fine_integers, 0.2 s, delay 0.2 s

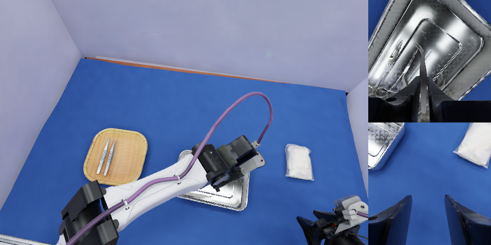R 237 -316 142, 74 40 -54, 47 -88 0, 44. L 312 -84 69, 20 -32 -92, -84 -54 1, 9. Camera 143 -1 749, 45 7 -89, 17 -99 0
23662,-31559,14238,-24920,-6162,-13628,4378,31232,-8391,6866,25526,-13876,4969,873

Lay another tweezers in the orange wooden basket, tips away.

23639,-31551,14219,-24910,-6159,-13614,4279,31085,-7974,10074,25459,-13871,5257,0
